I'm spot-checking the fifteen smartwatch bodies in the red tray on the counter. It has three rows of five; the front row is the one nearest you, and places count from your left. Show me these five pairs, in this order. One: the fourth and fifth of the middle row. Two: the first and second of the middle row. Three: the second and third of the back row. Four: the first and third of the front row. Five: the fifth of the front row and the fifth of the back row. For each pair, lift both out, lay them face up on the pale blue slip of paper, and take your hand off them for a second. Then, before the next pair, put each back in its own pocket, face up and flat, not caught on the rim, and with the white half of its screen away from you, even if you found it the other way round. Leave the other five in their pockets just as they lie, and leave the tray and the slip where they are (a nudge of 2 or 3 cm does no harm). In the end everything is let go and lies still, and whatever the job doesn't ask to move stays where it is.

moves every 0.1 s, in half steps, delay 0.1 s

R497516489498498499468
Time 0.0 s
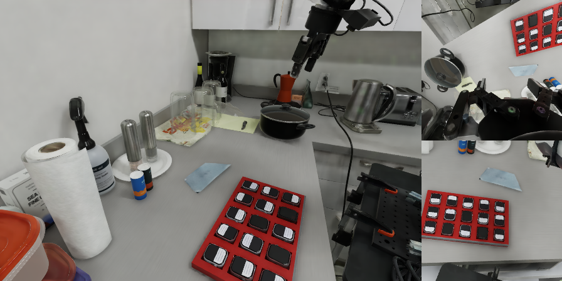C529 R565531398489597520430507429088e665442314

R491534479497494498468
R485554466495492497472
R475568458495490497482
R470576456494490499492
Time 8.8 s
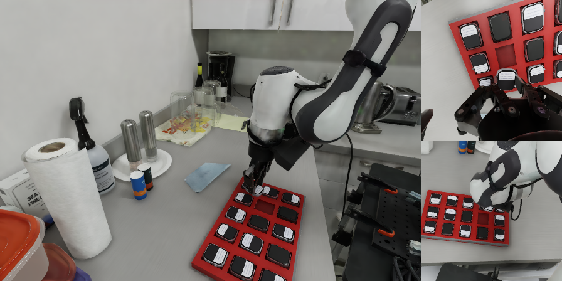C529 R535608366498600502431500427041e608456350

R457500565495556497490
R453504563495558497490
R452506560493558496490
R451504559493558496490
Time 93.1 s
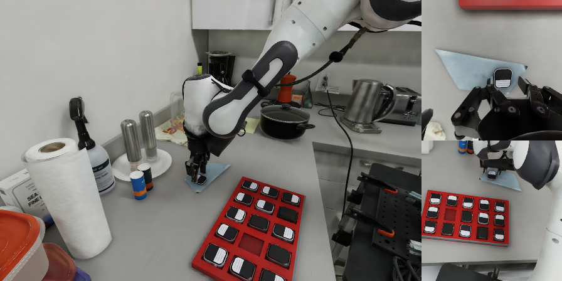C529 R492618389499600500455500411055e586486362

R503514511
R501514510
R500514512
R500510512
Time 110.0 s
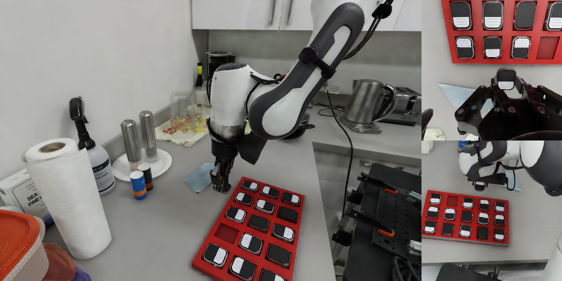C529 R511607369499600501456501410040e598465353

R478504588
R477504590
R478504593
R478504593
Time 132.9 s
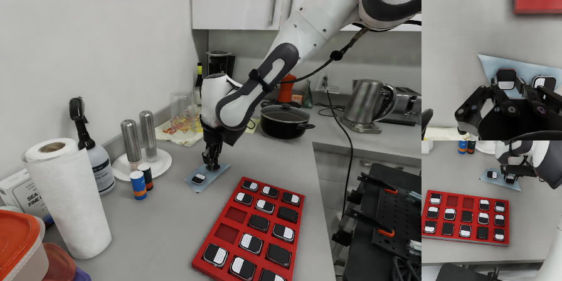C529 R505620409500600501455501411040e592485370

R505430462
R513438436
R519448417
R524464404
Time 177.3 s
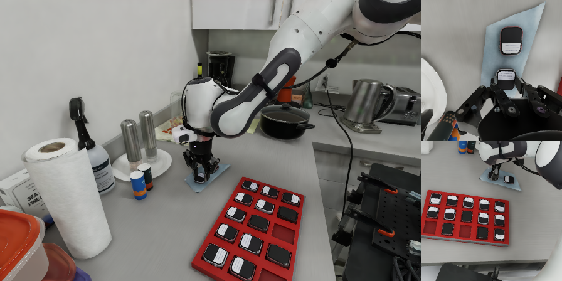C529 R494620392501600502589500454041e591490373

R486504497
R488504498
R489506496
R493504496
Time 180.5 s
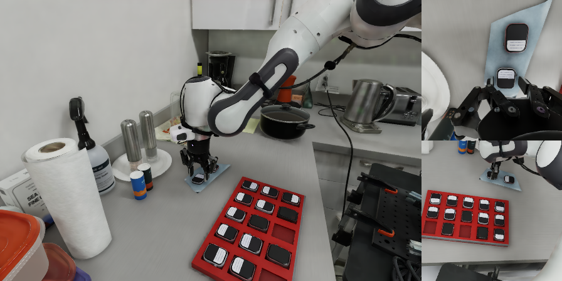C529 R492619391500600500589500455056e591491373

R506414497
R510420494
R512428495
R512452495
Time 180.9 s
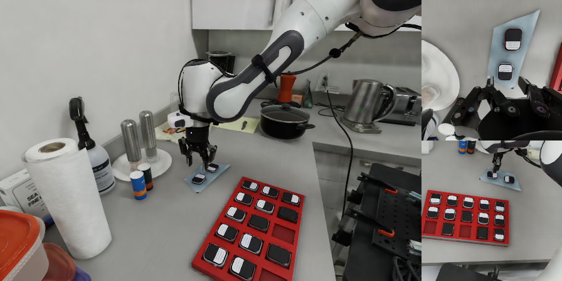C529 R491607392499600501589501455056e593485372

R512474495
R510490494
R508496493
R506496494
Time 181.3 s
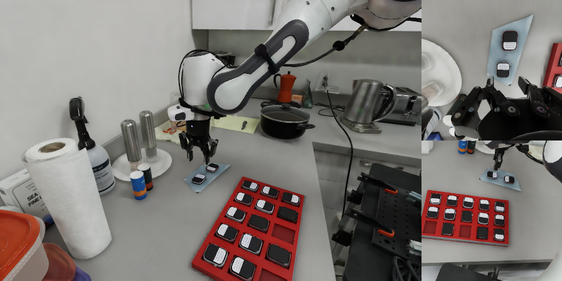C529 R492604392500600501589500455056e595482371

R505494496
R516494516
R530496537
R544508557
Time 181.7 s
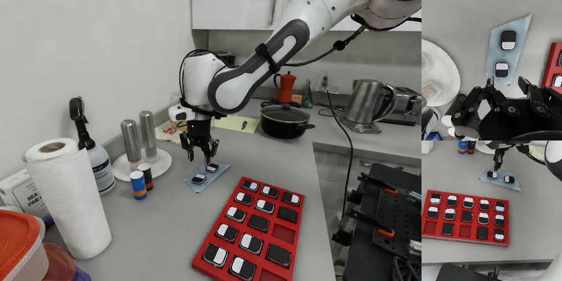C529 R493604392500600500589500455056e596482372

R550518567
R548536566
R541546558
R523542541
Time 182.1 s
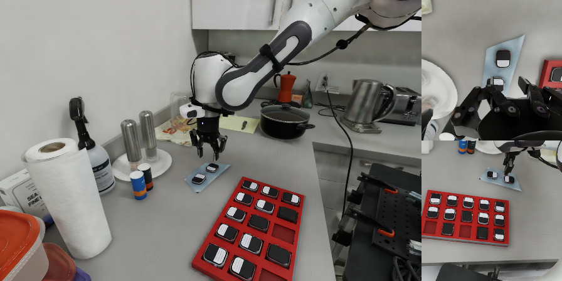C529 R502607403502600499589497454056e599481376

R512546532
R503548527
R499546527504498505500
R494548522504498505500
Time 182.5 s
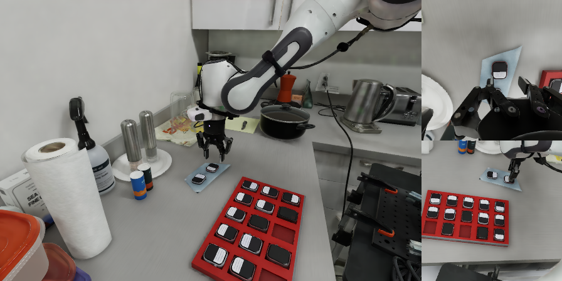C529 R506611406502600498589497454056e601483379

R489546519504498505500
R485542514504498505500
R482534515506498506500
R481532517506498506500
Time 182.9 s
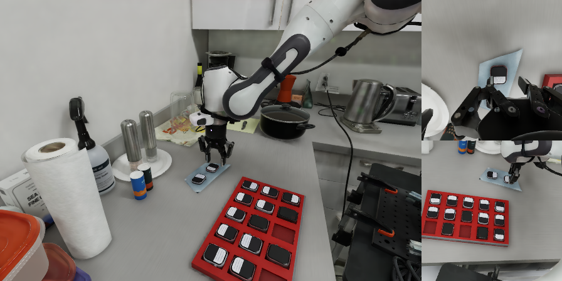C529 R507615406502600497589496454056e600485380

R480532519507498504500
R480534519507498504500
R480534519507498504500
R478532520509498505500
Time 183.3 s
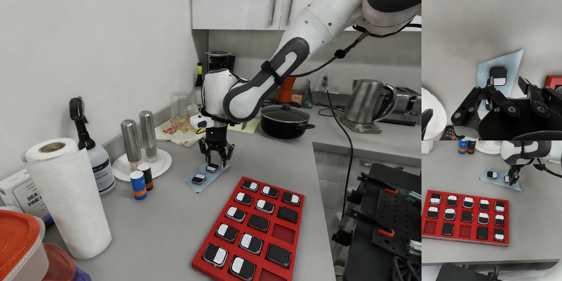C529 R508617406502600496589496454056e600486380

R478528520509498505500
R476522519509498505500
R476520519507500504500
R476518519507500504500
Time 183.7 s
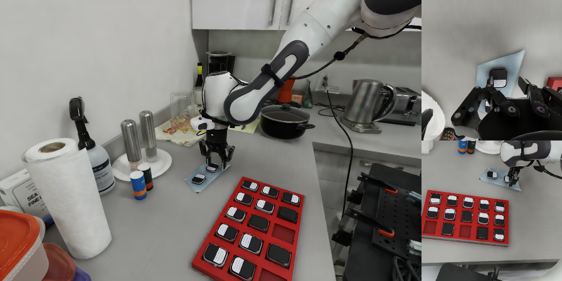C529 R508619406502600496589497454056e600487380

R476518519507500504500
R480516516507500504500
R485514510
R491508504
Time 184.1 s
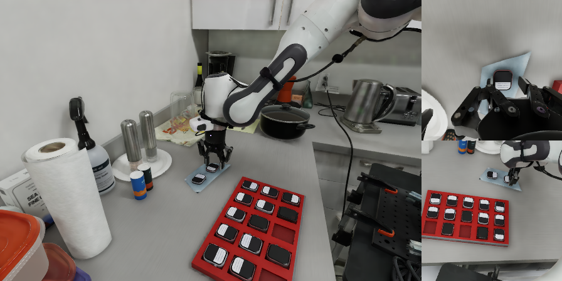C529 R506620408500600499589499455056e599488381

R495502502
R499496502
R502494501
R504496500
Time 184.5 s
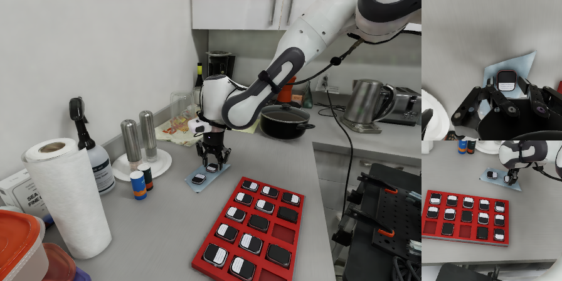C529 R504621409500600500589500455056e598490380

R505496498
R505498498
R505498498
R505496498
R505496498
R505496498
R503498499499500497460
R500500500499500497460
R500500500499500497460
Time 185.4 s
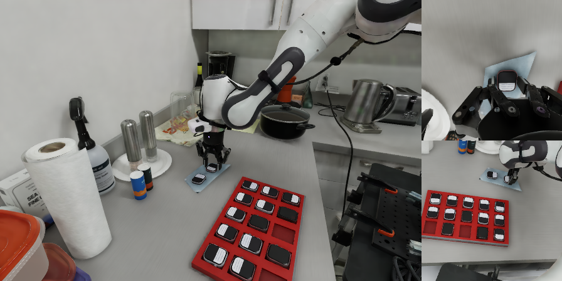C529 R504621409500600500589500454042e598490380

R500500500499500497460
R500500500499500497460
R500500500499500497460
R500490500
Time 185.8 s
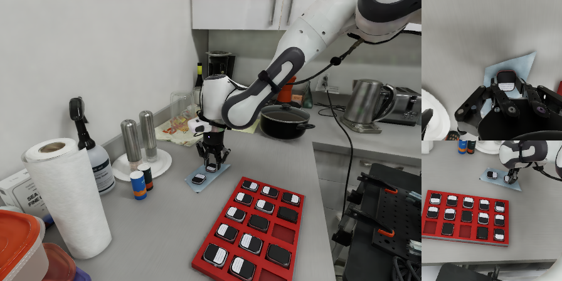C529 R504621409500600500589500454041e598490380

R500480500
R498460499
R497442496
R503432479499510502490
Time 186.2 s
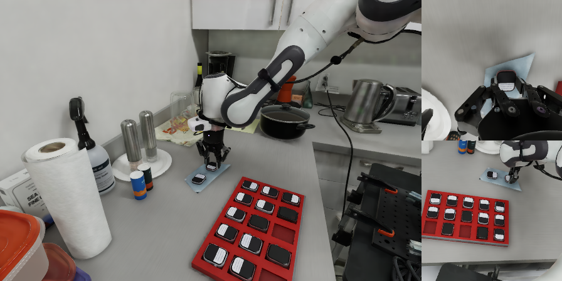C529 R504619410501600501589500454041e598488380

R509430459497522501490
R523440430496532500490
R534448411496536500490
R542464397496536500490
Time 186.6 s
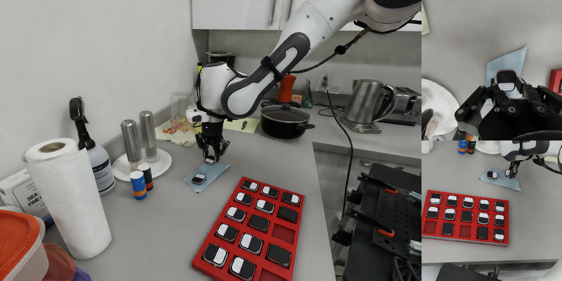C529 R504610405500600502582501443041e600482377

R543474391496538500490
R544484389496538503490
R544488394498540503490
R546490397498540503490
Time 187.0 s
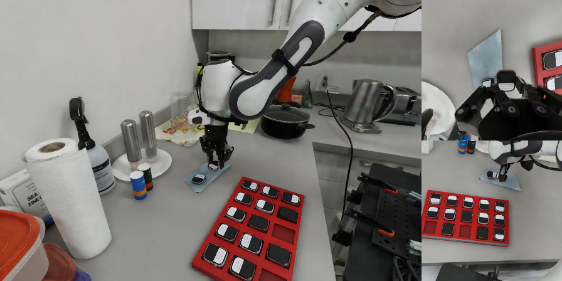C529 R507608392502600501572499431041e600475372

R546490402498540503490
R545488404498540503490
R544488405500540504490
R542488404500540504490
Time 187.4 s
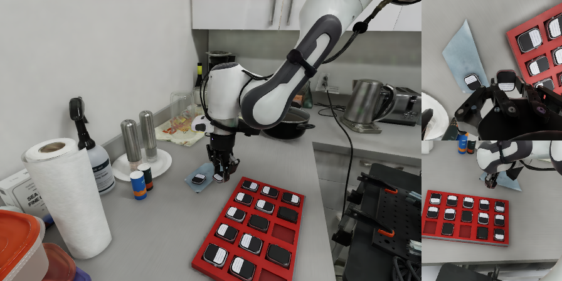C529 R512609375502600500556499417041e601469365

R542488404500540504490
R542488404500540504490
R543488407500540504490
R543488407500540504490
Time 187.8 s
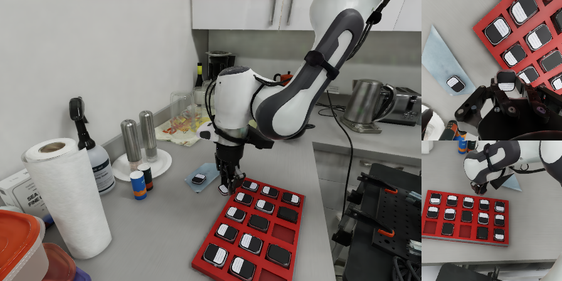C529 R516609361502600500539500408041e601465358

R542488409498542503490
R540488408498542503490
R540488408498540503490
R540488408501540503490
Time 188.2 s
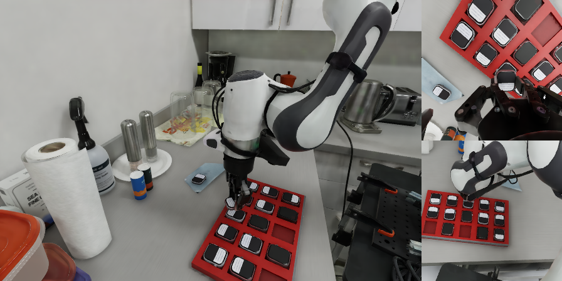C529 R520609347502600500520500402041e601461350

R542488409501540503490
R539488410500540504490
R539488410498540503490
R540490412498542503490
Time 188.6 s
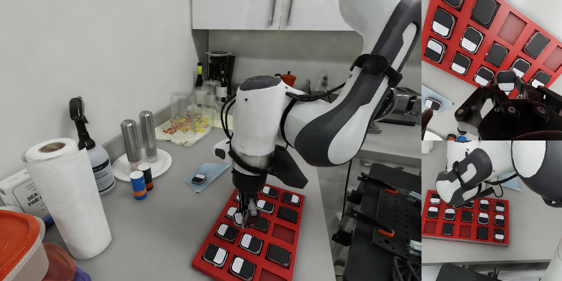C529 R525608333502600501501501400041e602459343

R540490412498542503490
R540490412498542503490
R538490411498540503490
R538496416498540503490
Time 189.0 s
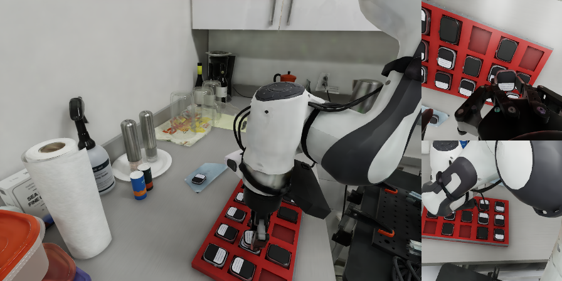C529 R528608321502600501483501401041e602457337

R535502426498536503490
R530506443498530503490
R525512456498528503490
R521514466498526503490
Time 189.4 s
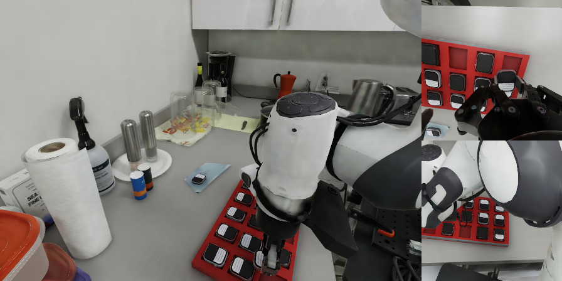C529 R532609309501600501467501406041e602457332

R518518471496524503490
R515518477496520503490
R512522484497514501490
R509524492497508501490
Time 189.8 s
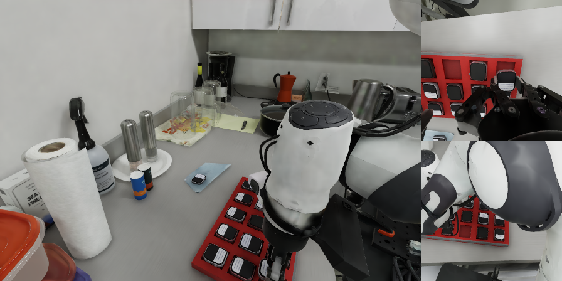C529 R534611305501600502457502410041e602457329

R506526494497506501490
R505526496
R503526495
R501524494
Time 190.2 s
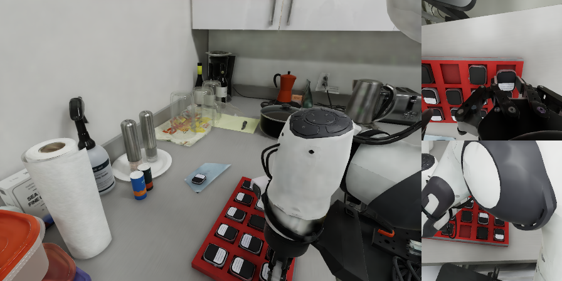C529 R535613305501600502455502411041e600458328

R498520495
R498514495
R496510495
R496508495
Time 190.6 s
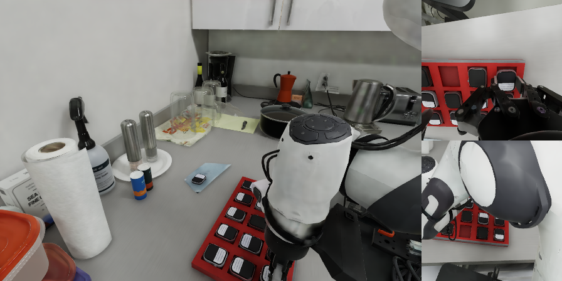C529 R535615305501600501455502411041e599459328

R496508495
R496508495
R497508496
R499506497
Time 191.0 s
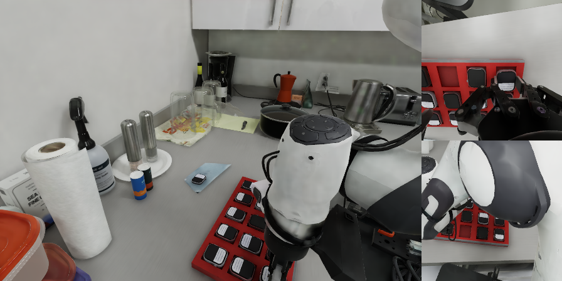C529 R535615304501600501455501411041e599459327

R498504499
hold
hold
hold
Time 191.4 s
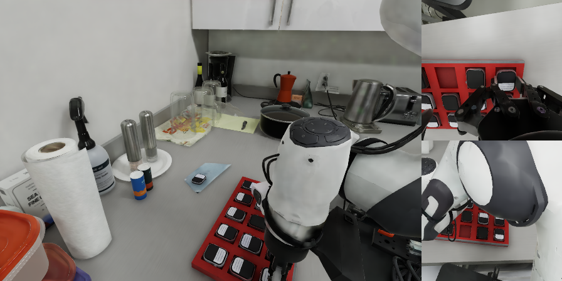C529 R535616304500600500455500411041e598460327

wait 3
R503504499e497502501
R503512499e494506499
R504516497e489508499
R503514499e492508498
R501510498
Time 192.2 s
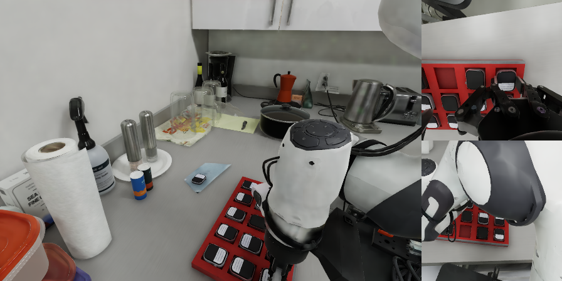C529 R535617304500600501455501411041e598460327

R498504499
hold
hold
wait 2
R501500498499500502515
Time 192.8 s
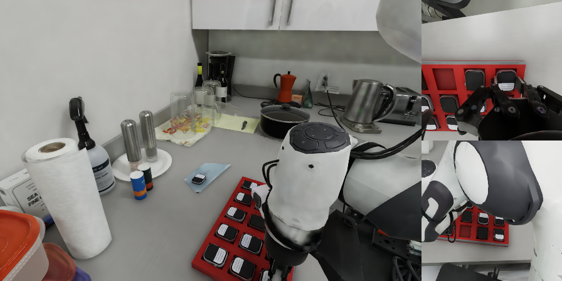C529 R535618304500600501455501411041e597461327

R503498499499500502515
R503498499500500500515
R504498500500500500508
R506490501
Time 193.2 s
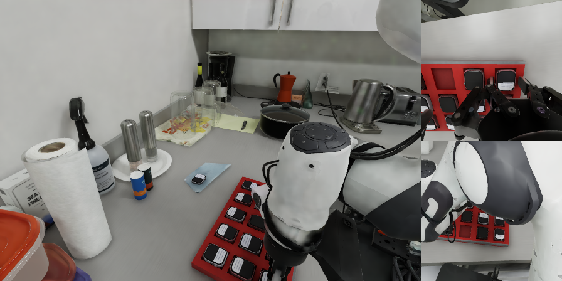C529 R535618304500600500455500411056e597461327

R506480501
R506460501
R506438501
R501434519499512497500
R499438538500524496500
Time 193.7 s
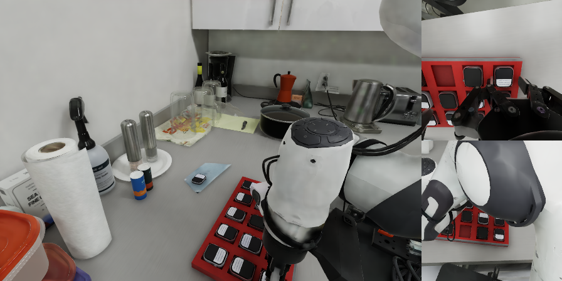C529 R533614303498600500454499411056e599459328

R494450563498534495500
R489462576498538495500
R483474582498540495500
R478482584498542495500
